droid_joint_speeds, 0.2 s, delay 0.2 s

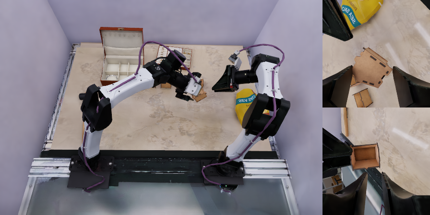R joints -16 101 89 -80 -58 -23, 312 -250 211, 21 82 -53, 21 -57 -79, 24. L joints -49 115 104 -33 43 63, 283 -158 214, -17 -85 -50, -80 41 -43, 67. Camera -193 -7 960, 47 0 -88, 3 -100 2

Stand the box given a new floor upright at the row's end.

[0.00, 0.01, 0.02, -0.02, 0.00, -0.02, 0.72, 0.00, 0.00, 0.00, 0.01, -0.02, -0.01, 0.69]
